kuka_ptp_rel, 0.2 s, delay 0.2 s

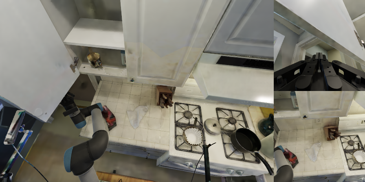R joints -148 -41 69 -258 -85 5, 554 528 448, 51 41 76, 63 -77 0, 1. Camera 155 -43 1186, 53 8 -84, 15 -99 0

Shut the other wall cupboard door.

PTP_REL {A1 -0.50, A2 -1.16, A3 2.14, A4 -0.82, A5 -0.29, A6 -0.34}
GRIP(0.0)
